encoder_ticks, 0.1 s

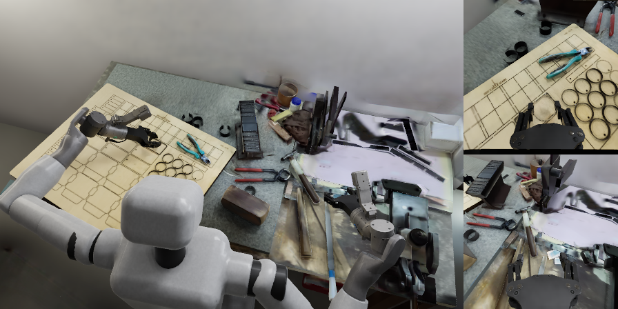R joints -26 42 58 -118 15 56 69, 365 -429 147, 75 32 -57, 39 -92 0, 72. L joints -60 70 60 -93 -49 38 -47, 500 258 75, 40 -58 -71, -82 -57 0, 43. Camera -220 -187 1194, 53 10 -84, 20 -98 0
1754,2520,2704,707,2213,2685,2837,72,1364,2846,2729,993,1485,2477,1511,43

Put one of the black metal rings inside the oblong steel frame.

1754,2520,2704,707,2213,2685,2837,72,1379,2843,2732,993,1482,2462,1527,0
